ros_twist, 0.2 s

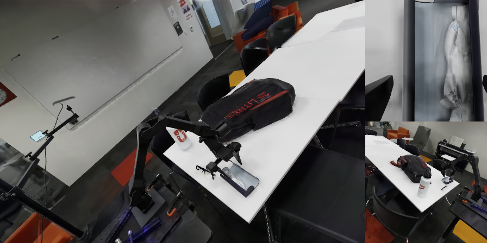R 374 -196 50, -8 -42 -90, -98 19 0, 86. Camera 69 -692 690, 36 82 -45, 67 -56 -48

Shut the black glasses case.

twist: {linear: {x: -0.034, y: 0.007, z: -0.002}, angular: {x: 0.00, y: 0.00, z: 0.00}}
gripper: {position: 0.086}
